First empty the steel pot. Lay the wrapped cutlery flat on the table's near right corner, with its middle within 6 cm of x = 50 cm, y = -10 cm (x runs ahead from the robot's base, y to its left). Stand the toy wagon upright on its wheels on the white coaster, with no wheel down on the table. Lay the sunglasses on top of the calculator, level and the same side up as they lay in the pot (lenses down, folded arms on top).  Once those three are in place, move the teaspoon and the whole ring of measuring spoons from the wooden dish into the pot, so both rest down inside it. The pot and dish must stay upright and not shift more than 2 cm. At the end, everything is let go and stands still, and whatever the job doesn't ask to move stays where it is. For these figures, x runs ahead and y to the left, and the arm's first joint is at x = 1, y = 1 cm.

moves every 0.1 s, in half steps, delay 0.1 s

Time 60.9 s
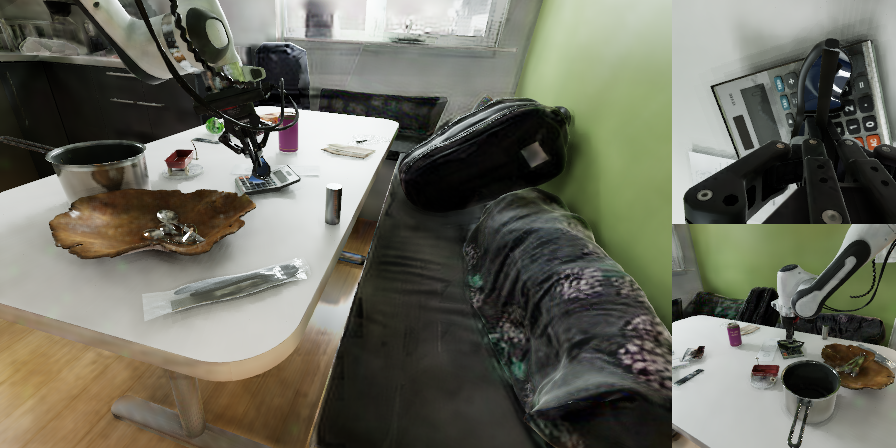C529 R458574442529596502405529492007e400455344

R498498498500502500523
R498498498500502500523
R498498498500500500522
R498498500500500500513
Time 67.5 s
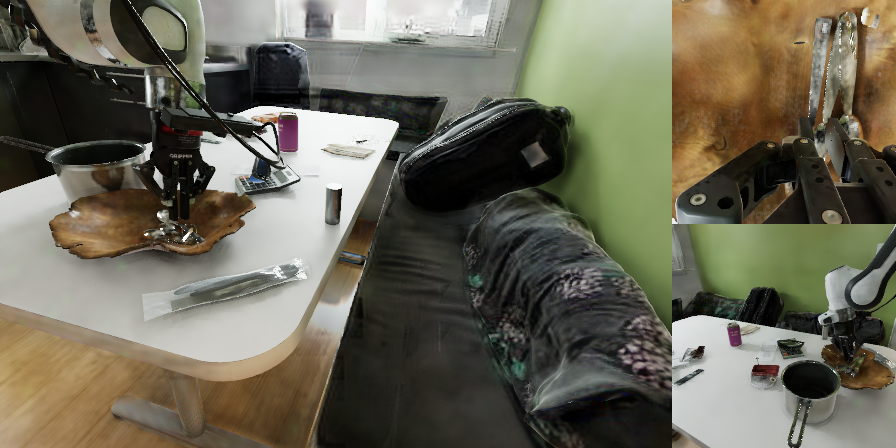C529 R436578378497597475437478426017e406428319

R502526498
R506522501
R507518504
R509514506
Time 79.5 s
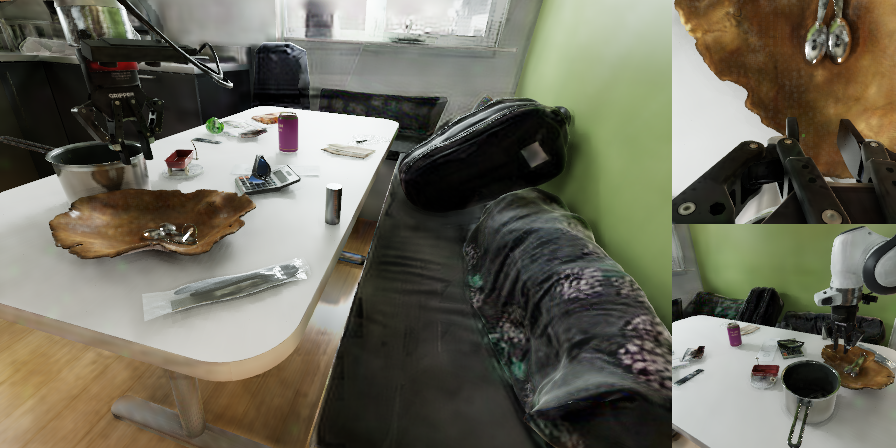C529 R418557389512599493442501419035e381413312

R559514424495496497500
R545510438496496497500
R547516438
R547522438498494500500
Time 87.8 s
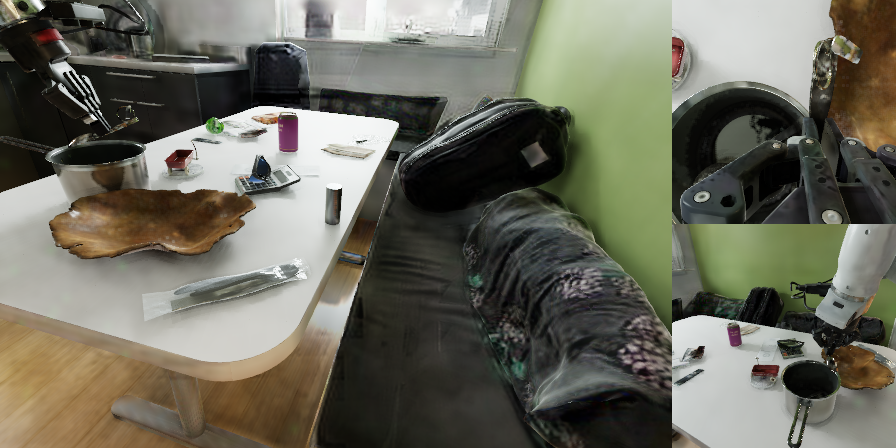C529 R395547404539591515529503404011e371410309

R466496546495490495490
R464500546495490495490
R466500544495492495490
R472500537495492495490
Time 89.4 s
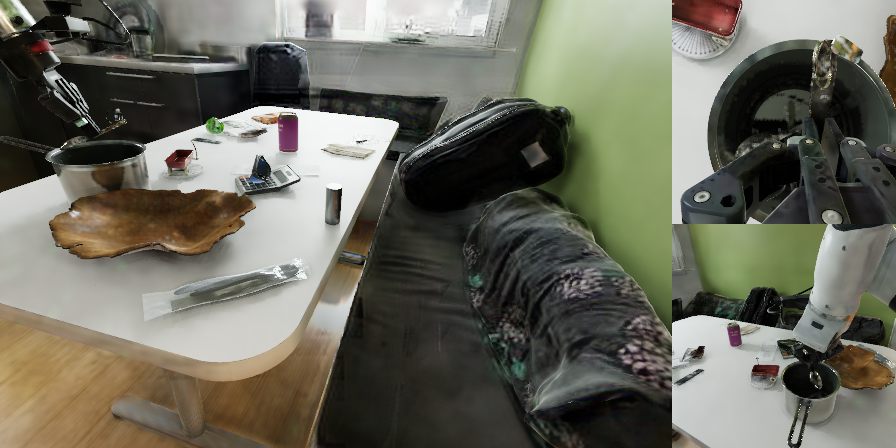C529 R384552415540590516537501407011e369415318

R501492506
R501496504
hold
hold
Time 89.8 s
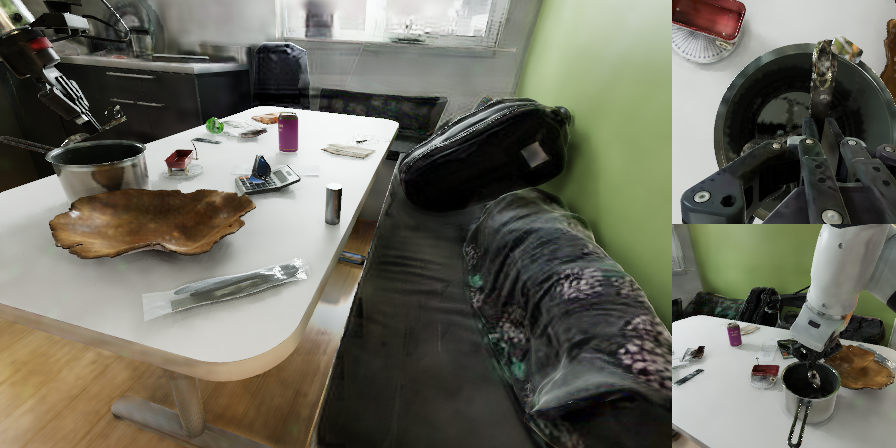C529 R384551416541590516536500407011e369415318

hold
hold
hold
hold
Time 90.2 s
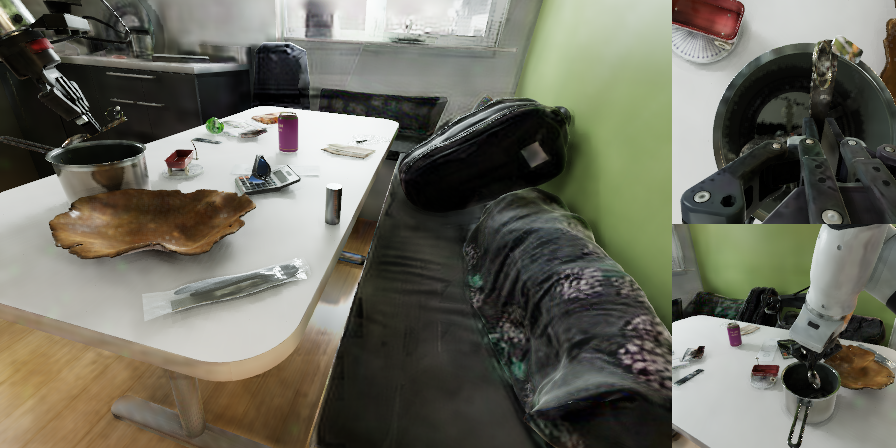C529 R385551415541590515536500407011e369415319

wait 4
R500522500500498502490
R500546502499498504490
R499574504496498507490
R496592507498498510490
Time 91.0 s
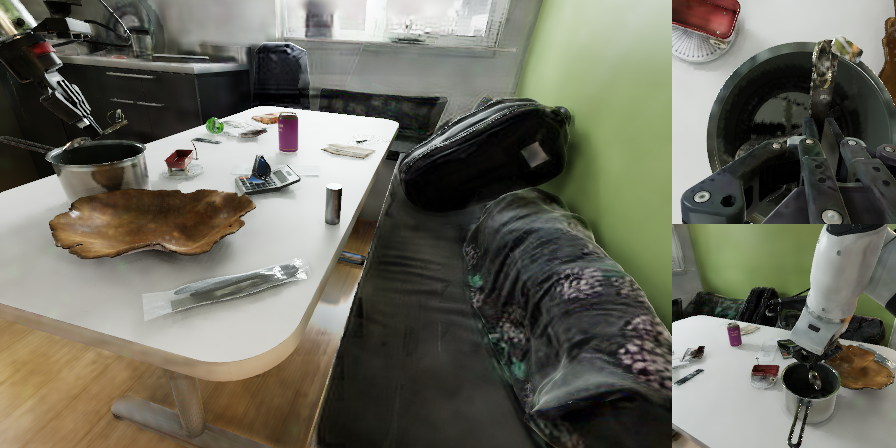C529 R385555414541590514536498407011e370417321

R496576511500498510490
R495572513500498510490
R497564516502498509490
R497558516502498509490
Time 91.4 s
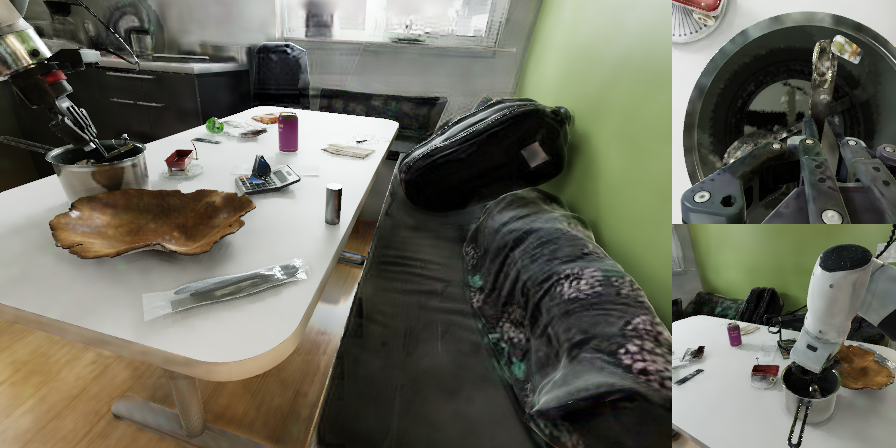C529 R384566414537592512536497407011e371421328

R499544514503498507490
R500540510502500509490
R500534510502500511490
R498530508502500511490
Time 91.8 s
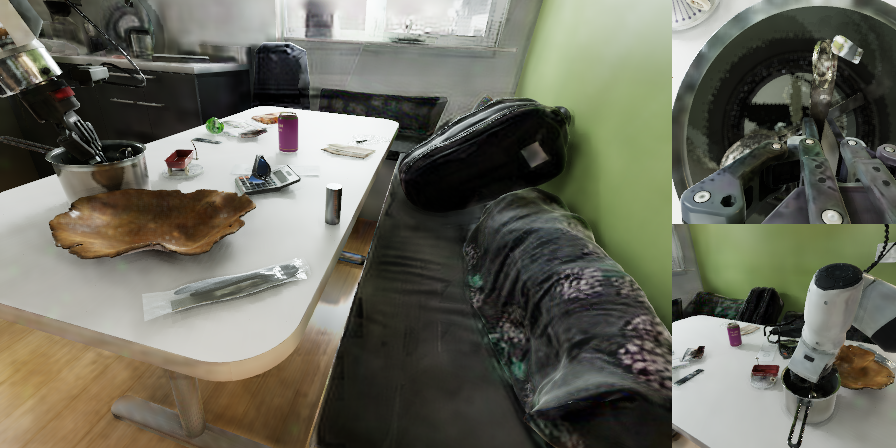C529 R384572415535593511536498407011e373425332

R497526505502498511490
R495524505500498510490
R493524505500498512490
R493524505500496512490
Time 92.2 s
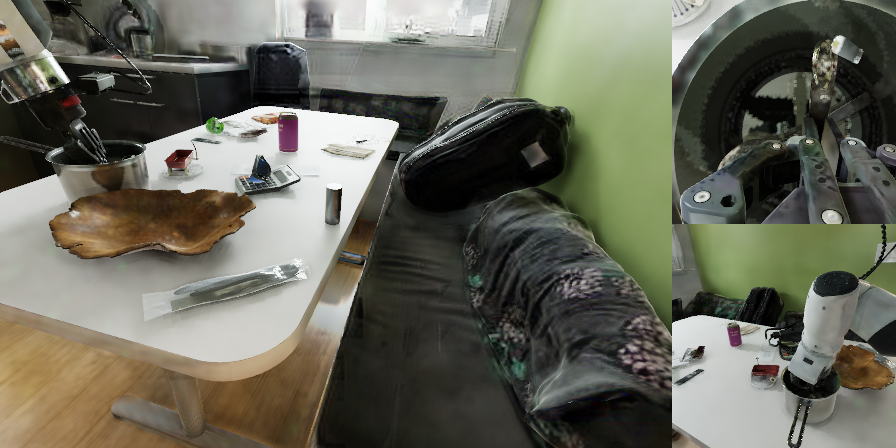C529 R385575415533594511535498406011e374427333

R491524502499496514490
R493518503500496512490
R491512504500498510490
R491506504500498508490
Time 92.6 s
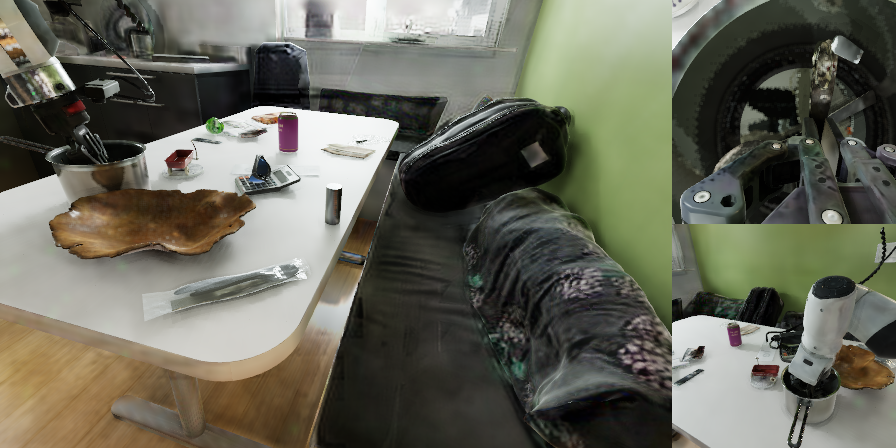C529 R385578415530595510535499406011e376428334

R491504504501496506490
R491502504501496506490
R493504503501496506490
R495504503
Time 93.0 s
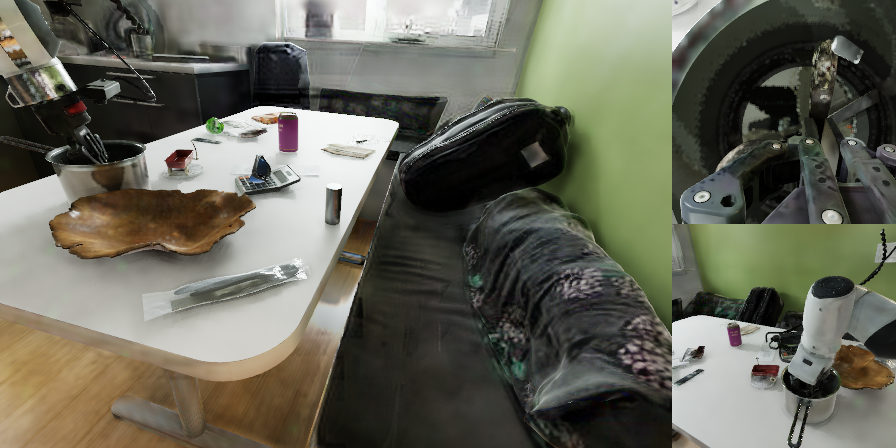C529 R384578415528595510536499407011e376428335

R498504500
hold
hold
hold
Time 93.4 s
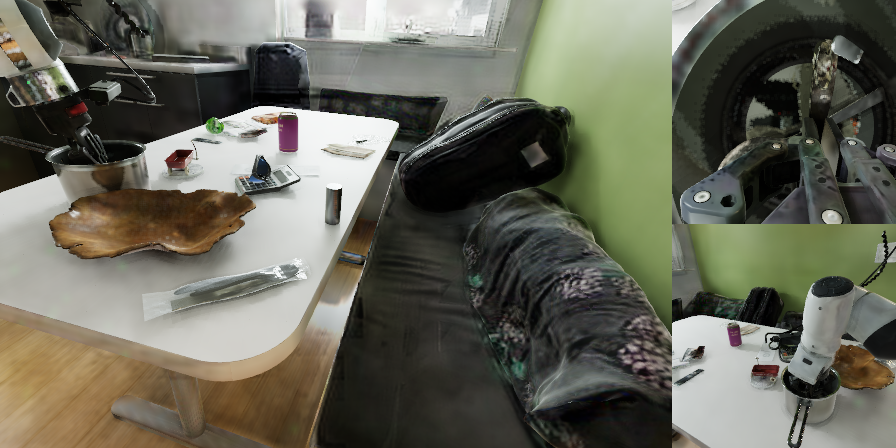C529 R384579416527596511537500407011e376429335

R500498498500500500516
R500498498500502500516
R500498498500502498515
R500498498500500498507
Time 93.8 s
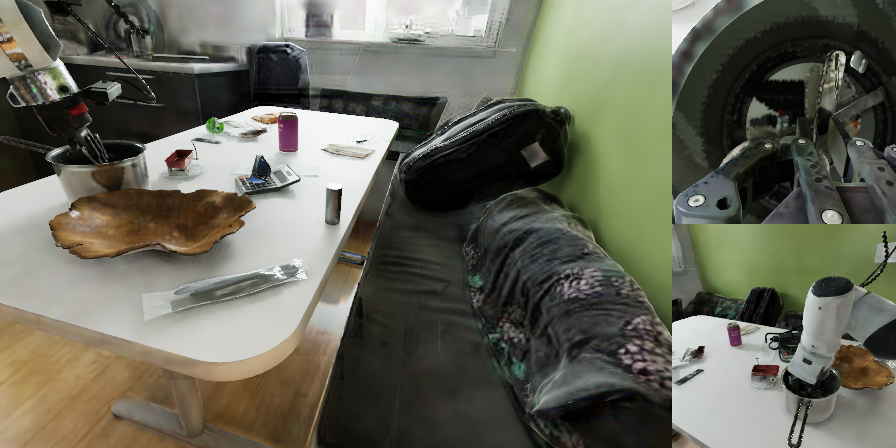C529 R384579416527596511537500407027e376429335

hold
hold
hold
hold
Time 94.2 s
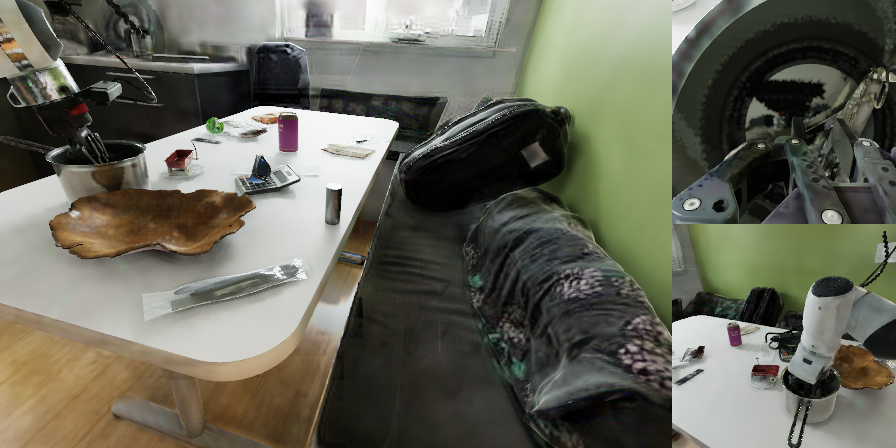C529 R384579416527596511537500407027e376429335

hold
hold
hold
hold
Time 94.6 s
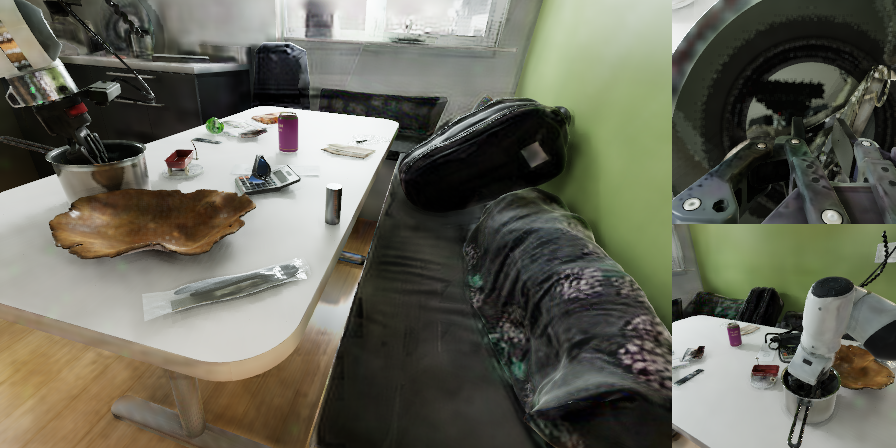C529 R384579416527596511537500407027e376429335

hold
hold
hold
R500474498
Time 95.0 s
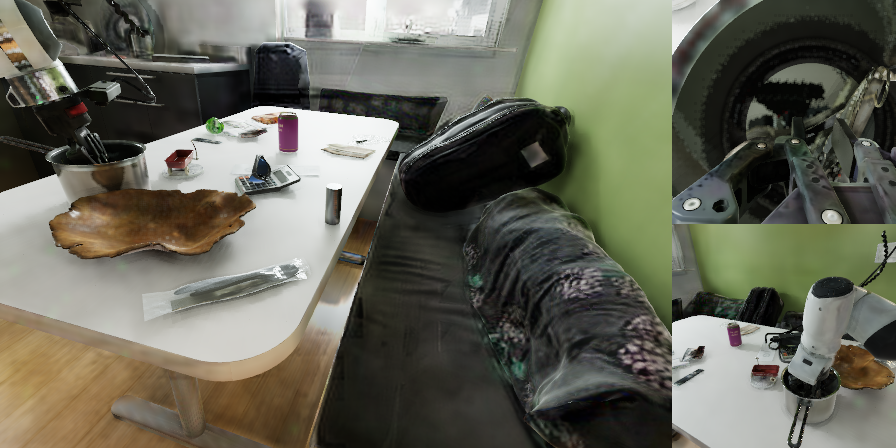C529 R384579416527596511537500407027e376428335

R500452498
R499418496494500511500
R498392491489500522500
R499370485484500529515
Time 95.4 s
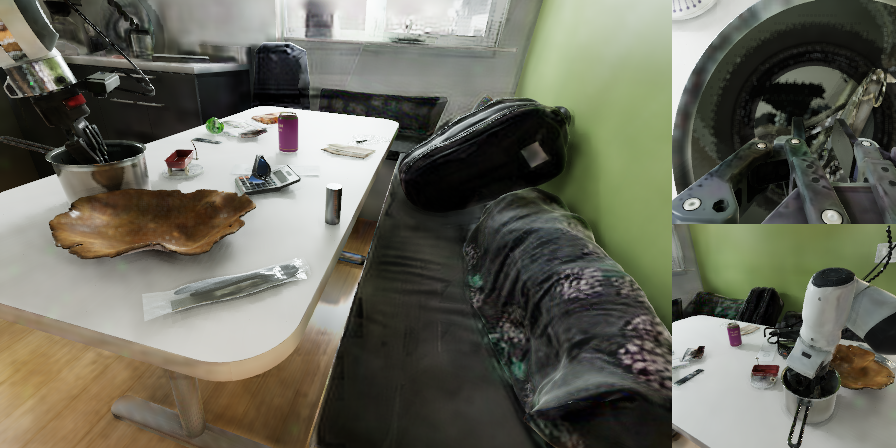C529 R383569417521597510535502406028e377423329

R504360478483498533515
R500362469483496531540
R495366466484494529533
R489388465487494524540
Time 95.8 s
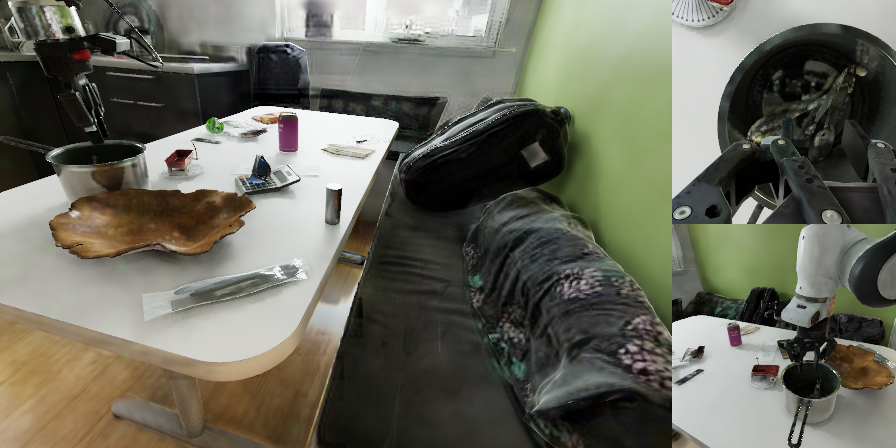C529 R385551416509599505534501406047e379417319

R486406470488494520540
R486442479491494514532
R487470485494494511524
R488488491494496509515
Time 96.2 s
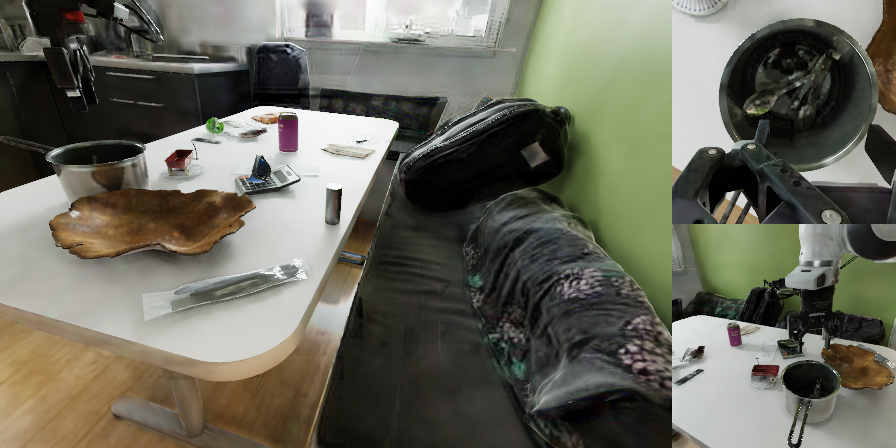C529 R385539414504600502535500406081e377412312

R488496491494496509507
R489498494496496509500
R489496496496496509500
R493496496496496507500
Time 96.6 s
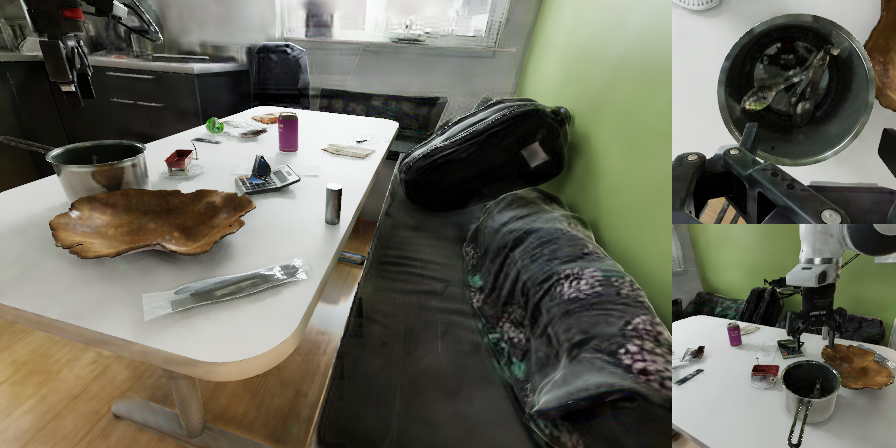C529 R383539413502600500536500407088e377412311

R496496499
R497496504
R499496506
R499496506
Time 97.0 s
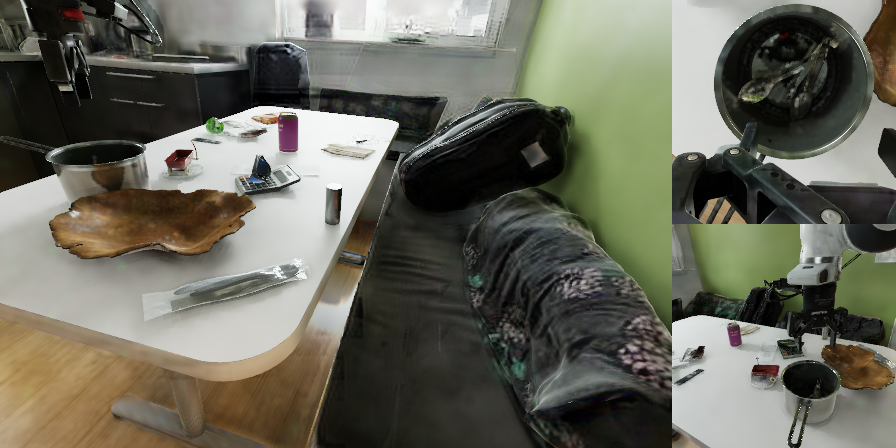C529 R383539412500600500537500407088e377412311

R499498504
hold
hold
hold
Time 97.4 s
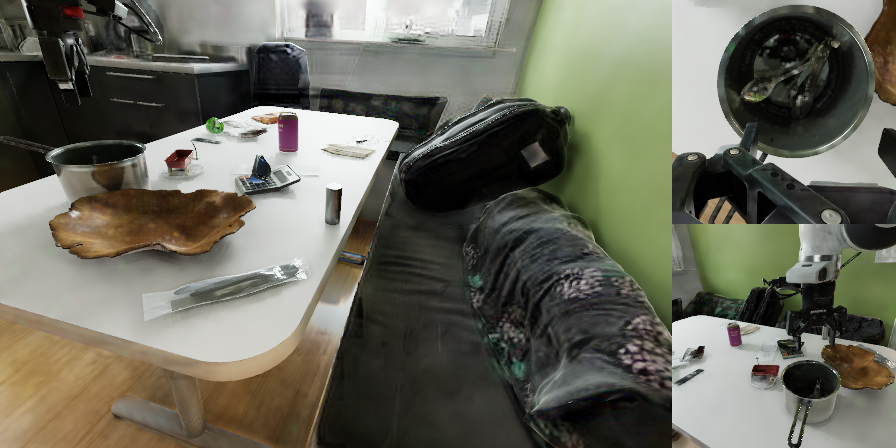C529 R382539412499600499537500407088e376411311

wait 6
R477504485
R451504469
R430504455
R423502447
R431496447503504496500
R447492452505504495500
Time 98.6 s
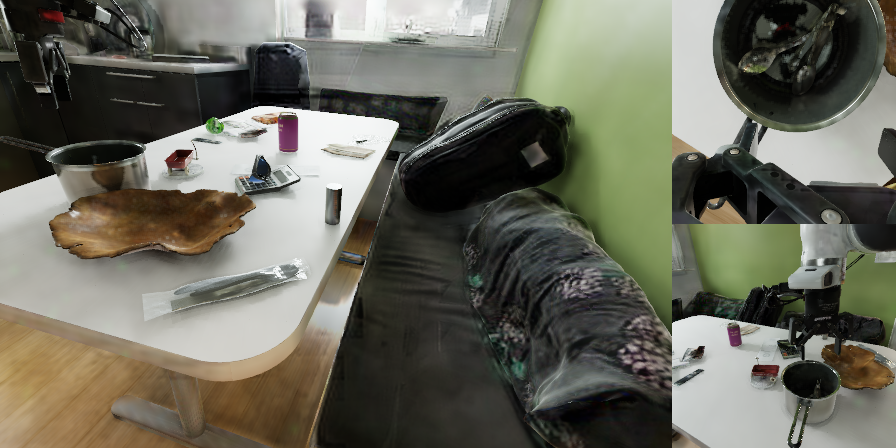C529 R370540407497600496539498408088e374410309

R465492460507506493500
R474492468507506493500
R479494473507506493500
R480494478507504495500
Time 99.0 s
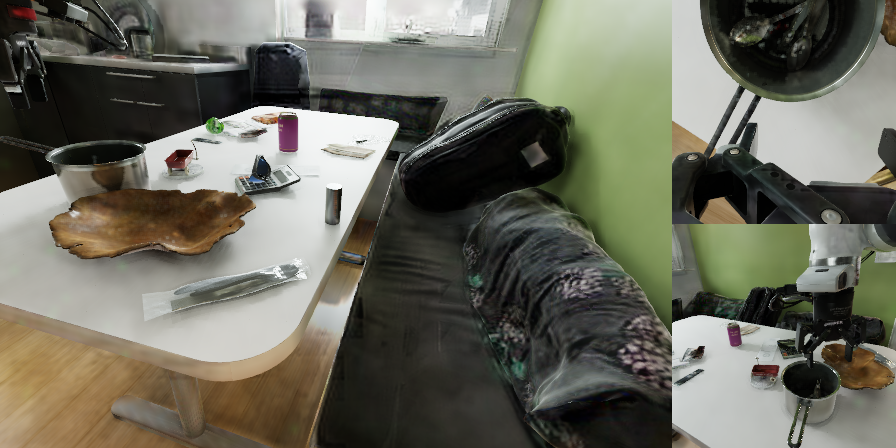C529 R366540403498600496538497408088e371409307

R482496480509504496500
R483496482509504496500
R485496483509504496500
R483494482507504495500
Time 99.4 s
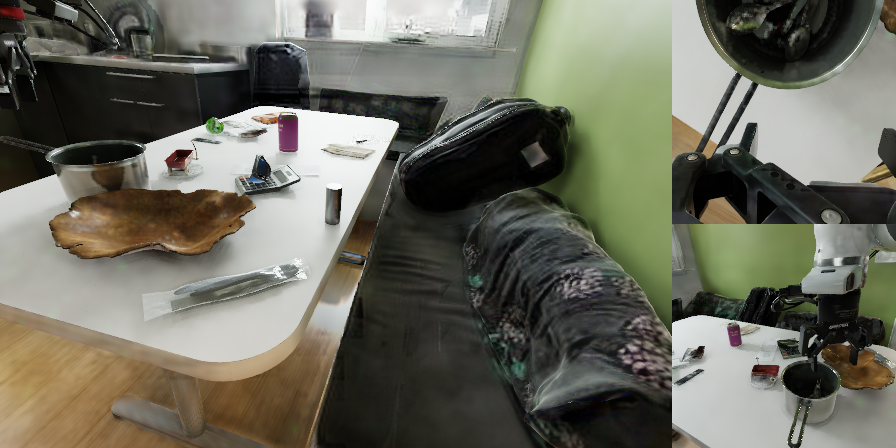C529 R363540401498600496538497408088e370408305

R487494485507504495500
R492494488507504495500
R496494491509506496500
R500494492509506496500
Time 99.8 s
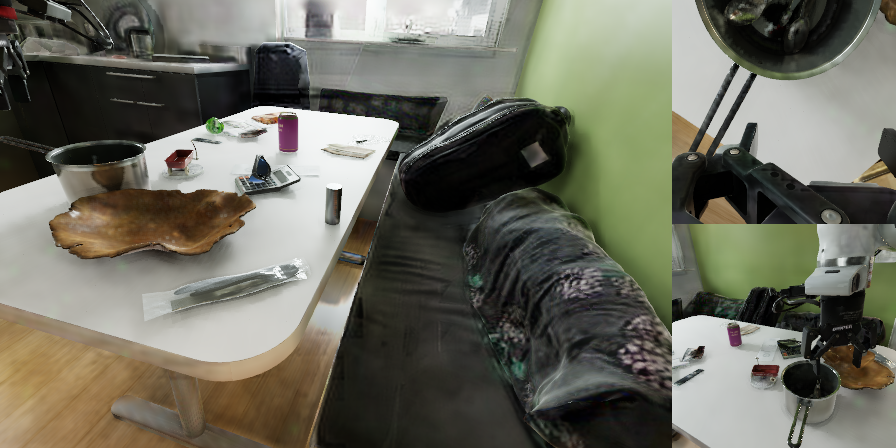C529 R362540400498600496538497408088e369408304

R499494494509504496500
R499494494507504495500
R499494494505504495500
R501496494
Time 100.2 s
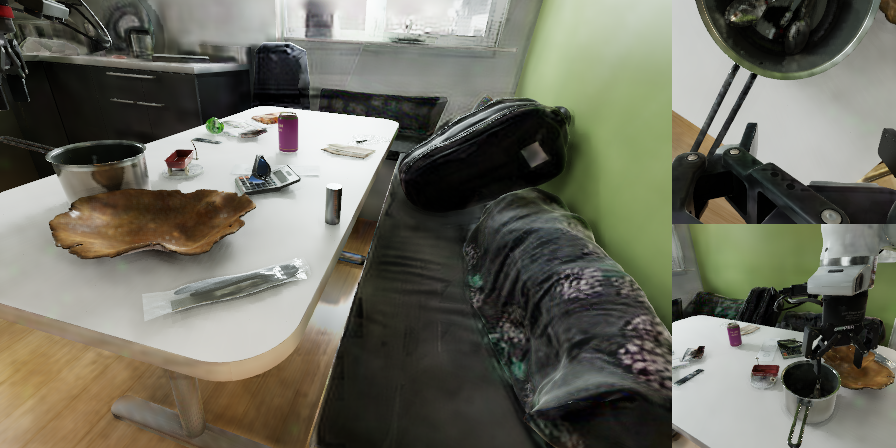C529 R362540400499600499537499407088e368407303

R503498496
R504500499
R504502503
R503502505
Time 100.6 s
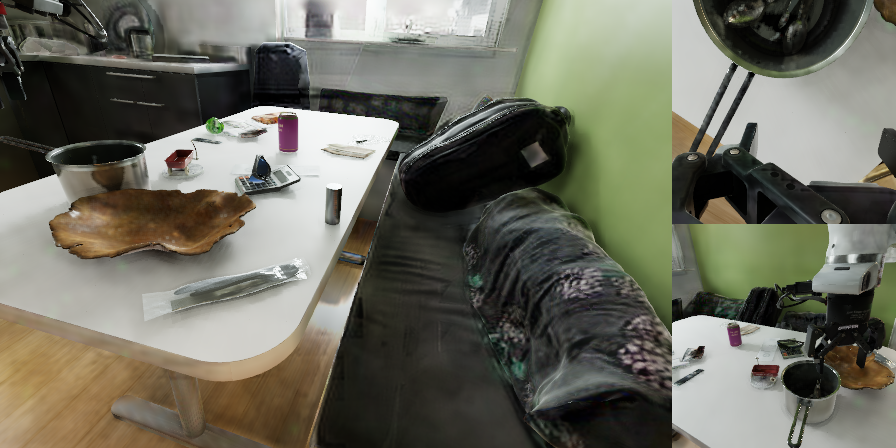C529 R362539399500600500536500407088e367407301

R501502504
R501502504
R499502504
R499502504
R499502504
R501502504
R501502504
R501502504
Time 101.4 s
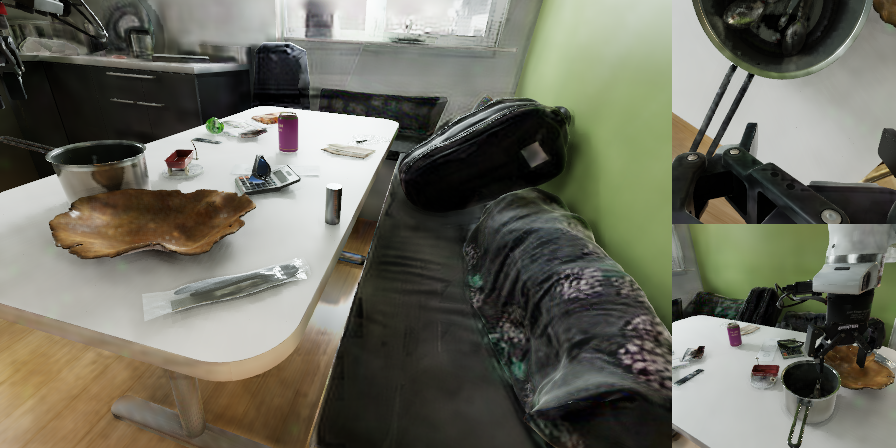C529 R362539399501600500536500407088e367407301

R499502504
R499502504
R499502504
hold
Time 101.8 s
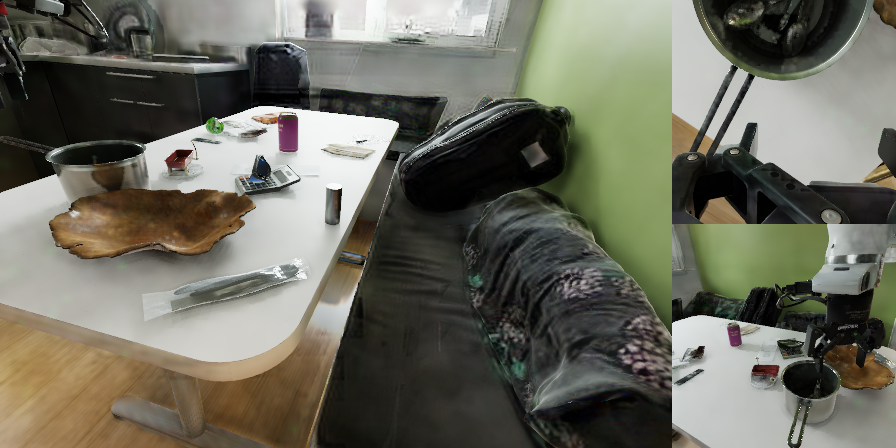C529 R362539399500600500536500407088e367407302

hold
hold
hold
hold
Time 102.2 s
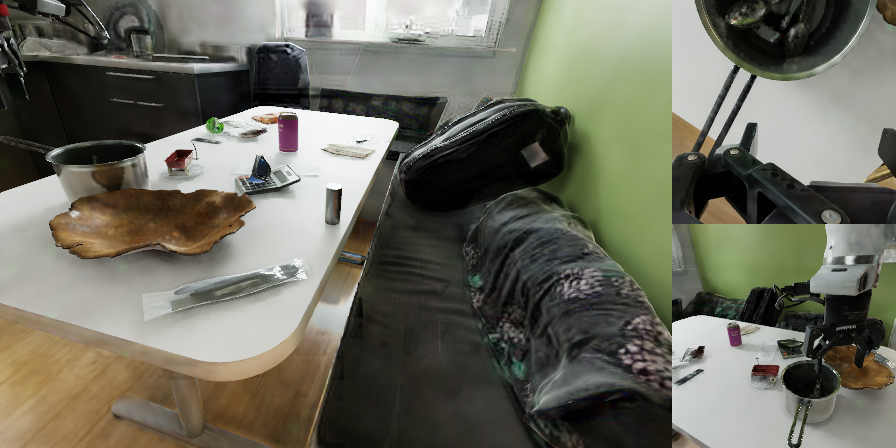C529 R362540400500600500536500407088e367407302

done
